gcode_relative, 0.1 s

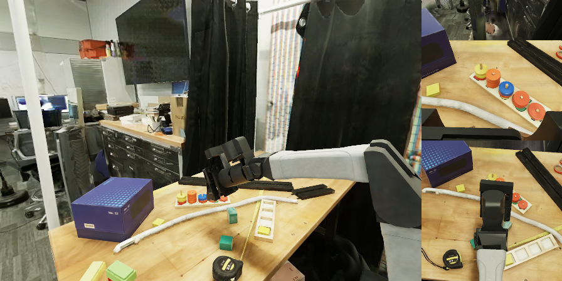R 519 14 92, 87 -3 -50, -4 -100 0, 46. Camera 66 440 447, 71 -66 -25, -69 -73 -4

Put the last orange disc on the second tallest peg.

G91 G1 X-0.5 Y0.5 Z0.2 A0.0 B0.0 C0.0 S46.1
